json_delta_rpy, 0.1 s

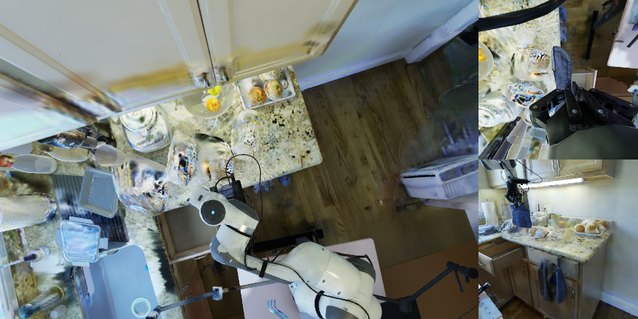R 495 326 295, 3 3 -100, -100 -5 -3, 12. Camera 549 229 1424, 8 -2 -100, -21 -98 0

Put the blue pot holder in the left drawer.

{"arm": {"position": {"x": -10.3, "y": 25.2, "z": -1.7}, "rotation": {"roll": -0.1, "pitch": 0.3, "yaw": 0.4}, "grip": 0.00}}
